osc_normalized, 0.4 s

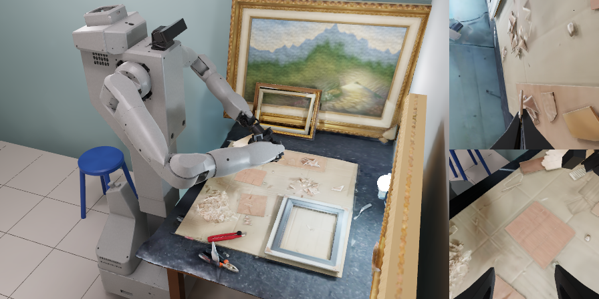R 495 53 187, -52 51 -68, 70 71 -1, 54. L 520 317 93, 83 -37 -42, -40 14 -91, 2. Camera 894 -1448 1301, -28 77 -56, 94 34 0

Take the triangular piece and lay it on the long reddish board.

[0.000, 0.000, 0.000, 0.000, 0.000, 0.000, -0.21, 0.164, 0.384, -0.157, 0.109, 0.279, 0.400, 1.00]
